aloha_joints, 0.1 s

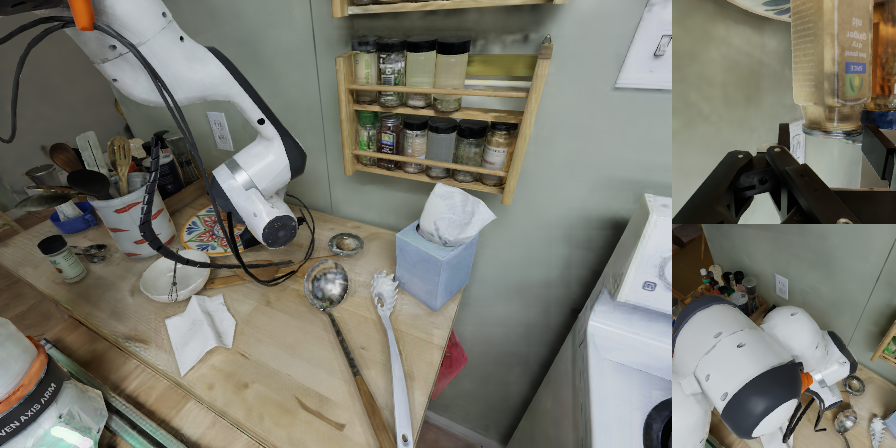R joints -18 23 3 -136 104 106 -162, 563 85 117, 54 82 -17, -83 55 0, 57. Camera 32 -528 525, 68 43 -59, 48 -87 -8
[-0.307, 0.408, 0.047, -2.369, 1.810, 1.851, -2.819, 0.64]

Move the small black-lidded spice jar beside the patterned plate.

[-0.316, 0.395, 0.038, -2.382, 1.793, 1.842, -2.814, 0.64]
